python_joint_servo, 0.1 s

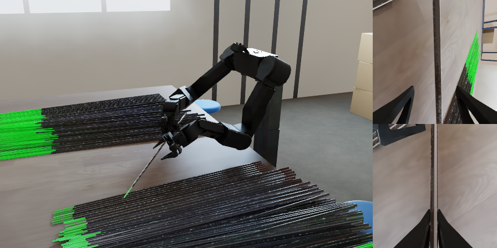R joints -51 7 62 -75 -47 3 68, 508 83 106, 27 41 -87, 84 -54 1, 9. L joints 27 3 10 87 47 44 -50, 582 212 110, 80 -24 -56, 47 -33 82, 60. Camera 987 1688 805, -32 -88 -34, -94 34 0
right.servo_j([-0.896, 0.126, 1.075, -1.302, -0.815, 0.047, 1.184])
right.gripper.move(0.009)
left.servo_j([0.474, 0.057, 0.169, 1.518, 0.824, 0.768, -0.874])
left.gripper.move(0.060)

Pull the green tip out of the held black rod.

right.servo_j([-0.851, 0.222, 1.057, -1.445, -0.827, 0.035, 1.207])
right.gripper.move(0.000)
left.servo_j([0.499, 0.014, 0.152, 1.492, 0.879, 0.786, -0.850])
